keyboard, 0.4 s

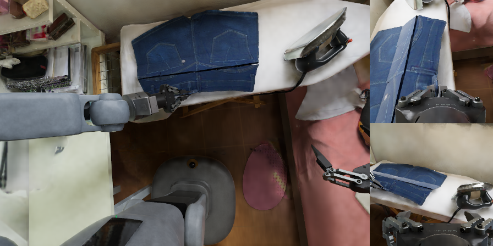R 242 473 11, -33 58 75, 92 0 40, 103. L -115 662 167, 55 77 33, 13 32 -94, 10. Camera 748, -19 98 9, 98 19 0

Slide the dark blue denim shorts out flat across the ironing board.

L> d2 f16 s7 x10
